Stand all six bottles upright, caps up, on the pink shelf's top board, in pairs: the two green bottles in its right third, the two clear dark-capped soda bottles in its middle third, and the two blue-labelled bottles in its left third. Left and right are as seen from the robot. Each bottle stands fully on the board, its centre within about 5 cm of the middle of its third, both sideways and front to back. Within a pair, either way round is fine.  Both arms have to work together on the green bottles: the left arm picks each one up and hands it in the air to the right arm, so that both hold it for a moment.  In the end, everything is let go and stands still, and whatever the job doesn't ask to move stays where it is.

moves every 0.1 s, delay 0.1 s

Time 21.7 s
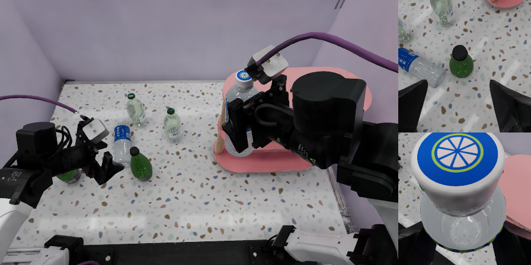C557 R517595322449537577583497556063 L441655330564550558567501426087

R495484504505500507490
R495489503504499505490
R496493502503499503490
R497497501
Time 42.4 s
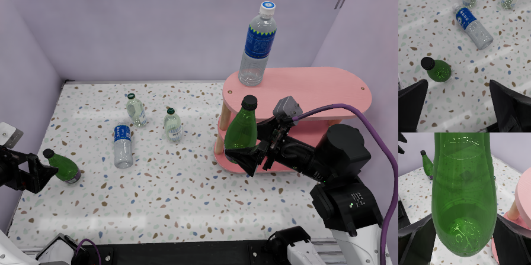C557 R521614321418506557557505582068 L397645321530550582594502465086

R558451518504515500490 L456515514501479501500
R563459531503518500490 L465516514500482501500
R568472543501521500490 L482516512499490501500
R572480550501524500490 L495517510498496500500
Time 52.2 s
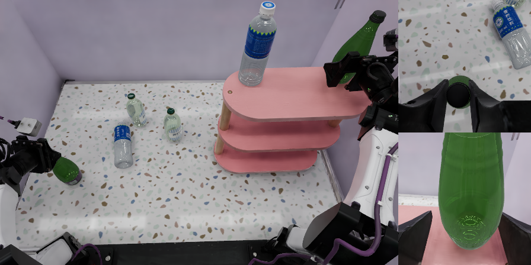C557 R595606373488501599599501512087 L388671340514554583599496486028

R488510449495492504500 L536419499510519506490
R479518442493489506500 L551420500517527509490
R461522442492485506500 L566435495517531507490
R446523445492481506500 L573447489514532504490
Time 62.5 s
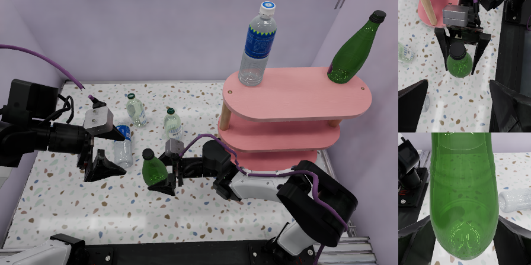C557 R463664318400503497497502600067 L457627315585551516520499402086

hold
R511503501496505497490
R522505502493509493490
R541498499491515490490
R558492494490519489490
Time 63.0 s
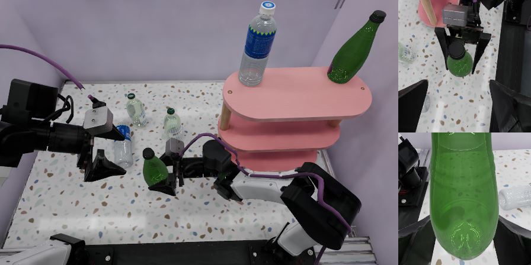C557 R465663318400505500500504600067 L457627315585551517520499402086

R572487492490522490490
R576487491490523490490
R574489492489522490490
R571493492487521490490
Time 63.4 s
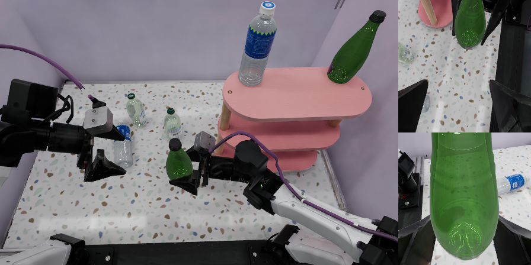C557 R487645316403504522522502598067 L457627315585551517520499402086

R566491492487519492490
R562481493488517494490
R559465493492515498490
R556455492495513501490
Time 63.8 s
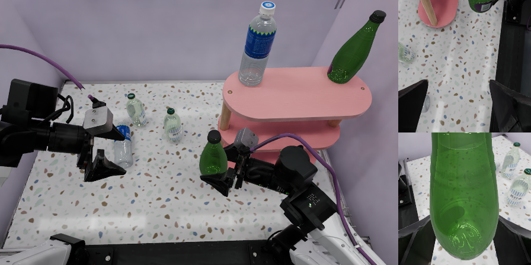C557 R506636315409508541541504591067 L457627315585551517520499402086

R552455493496511502490
R547459495496510502490
R546467502495511502490
R546471508495512502490
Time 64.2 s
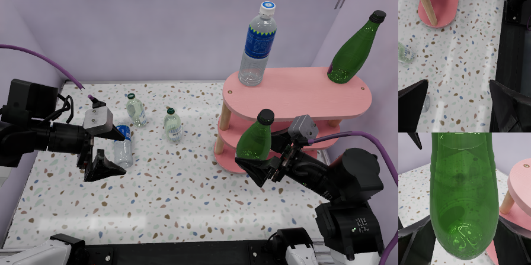C557 R526615316421500562562498579067 L457627315585551517520499402086

R556476520493518503490
R566478530491523505490
R578480537491529507490
R586482541492533509490
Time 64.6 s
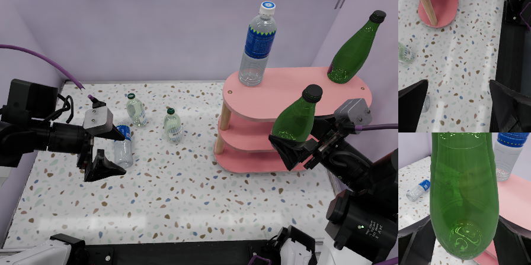C557 R545601321442498581581489558067 L457627315585551517520499402086

R592487543494535510490
R597489545496538510490
R599494548498538509490
R601496550499539507490
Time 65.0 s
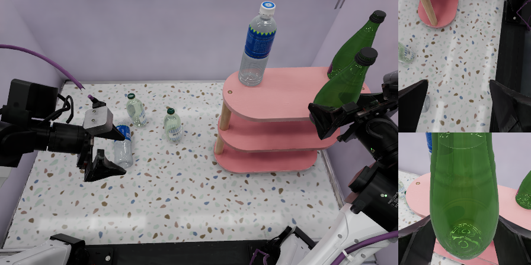C557 R570592334474497596596492526067 L457627315585551517520499402086

R593500551501534506490
R585503552502530504490
R559516547502519503490
R535522540502510501490
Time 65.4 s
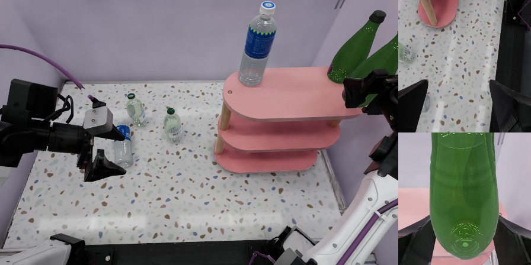C557 R592595348499500600600498501067 L457627315585551517520499402086

R516527528502504500490
R506535520500500502490
R505536514498500503490
R506531509497501504490
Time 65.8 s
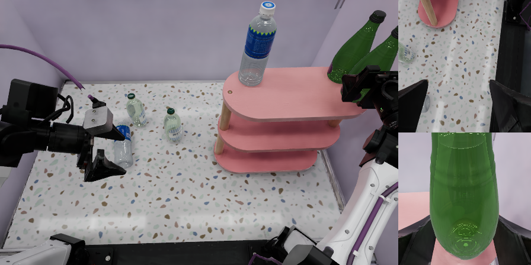C557 R596602356503501600600499497067 L457627315585551517520499402086

R504518506
R503509505
R502506505
R502507505
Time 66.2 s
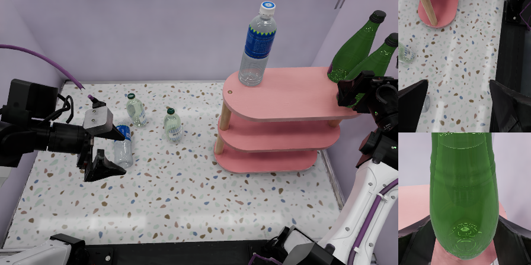C557 R596607356504504600600501496067 L457627315585551517520499402086

R502507504
R502507504
R502506504
R502505503
R501505502
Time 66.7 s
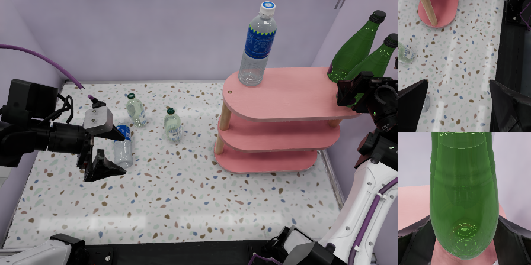C557 R597607357504502600600500496067 L457627315585551517520499402086

R501505501
R501505500
R501505500
R500505500
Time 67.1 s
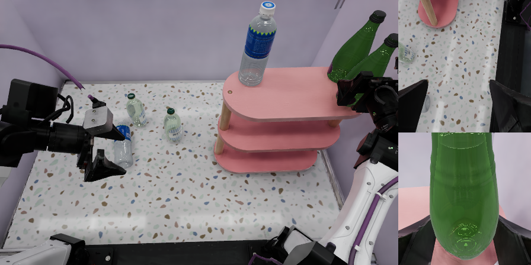C557 R597607357504501600600501496067 L457627315585551517520499402086

R500505500
R500504500
R500505500
R500504500
R500504500
R500504500499499501521
R500504500499499501521
R500504500499499501520
R500509500497500502500
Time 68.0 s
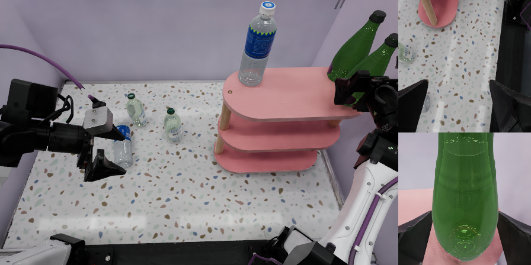C557 R597605357504499600600499496085 L457627315585551517520499402086

R501513501496500504500
R501514501495500504500
R501513501495500504500
R496515491494497505500
R490514481494494505500
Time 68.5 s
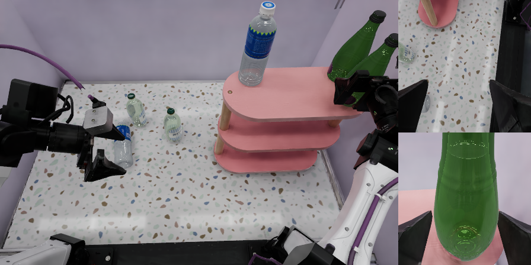C557 R596606357504499600600499496087 L457627315585551517520499402086

R487511469495493505500
R487506460496494504500
R487504453496500504500
R488506450495505504500
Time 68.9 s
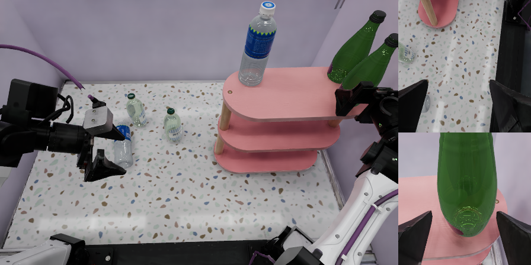C557 R596608348502503600600503498087 L457627315585551517520499402086

R479511459492511503500
R471514469490515501500
R463512484491514499500
R464507491493513498500
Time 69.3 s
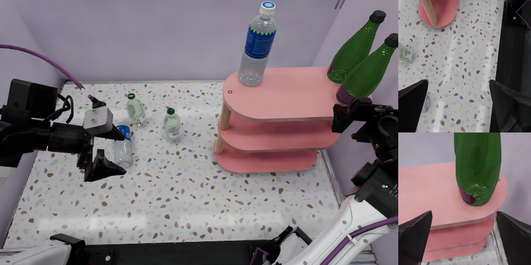C557 R584608336509507599600503491087 L457627315585551517520499402086

R472503492495513497500
R480499492497514497500
R486498491499514497500
R487495490501514498500
